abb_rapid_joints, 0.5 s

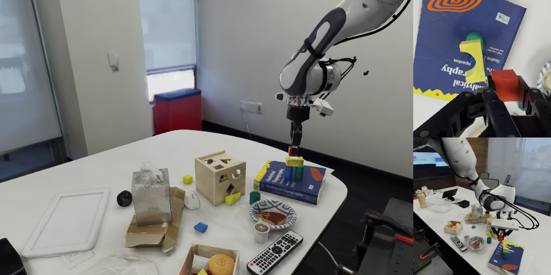R joints -46 38 10 -108 -8 145 -60, 504 -373 186, 0 2 -100, -45 89 2, 29. Camera 154 534 599, 60 -71 -36, -77 -64 -2
MoveAbsJ [-46.2,38.2,9.5,-107.8,-8.3,144.9,-60.0], vmax, fine, tool0;
g_MoveTo 28.9;

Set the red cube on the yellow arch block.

MoveAbsJ [-49.3,40.2,10.2,-103.8,-10.5,143.2,-70.1], vmax, fine, tool0;
g_MoveTo 0.2;
